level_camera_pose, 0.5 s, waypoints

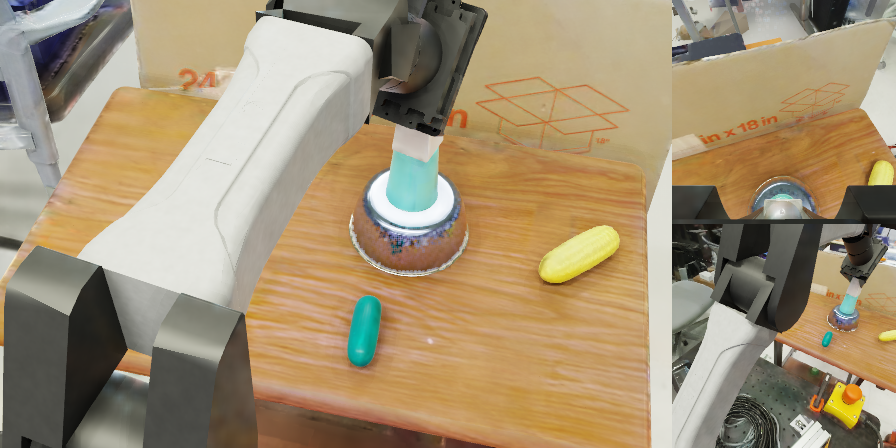R 71 484 529, 38 64 67, 87 0 -49, 29. Camera 639, 0 77 64, 100 0 0
R518621382538564567587500451029

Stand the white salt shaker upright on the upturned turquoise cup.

R518620382538563568587500451023
